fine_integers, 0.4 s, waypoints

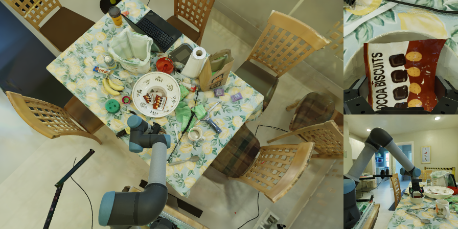R 493 276 53, 2 -42 -91, -100 -5 0, 79. Camera 373 115 1387, 22 10 -97, 43 -90 0
49323,27624,5286,20326,-19382,4409,7922

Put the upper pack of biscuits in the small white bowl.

49110,27706,4204,20312,-19331,4446,8500
